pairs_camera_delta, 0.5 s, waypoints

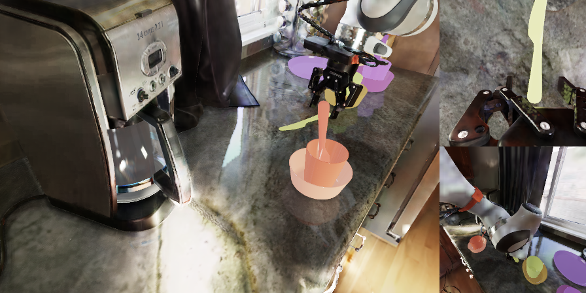R 279 -96 797, -21 86 47, -52 -51 69, 68. Camera 424, 1 -80 -60

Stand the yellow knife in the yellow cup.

position x=+1 y=+1 z=+7 rotation rx=+1.7 ry=+1.5 rz=-0.4 grip=-44
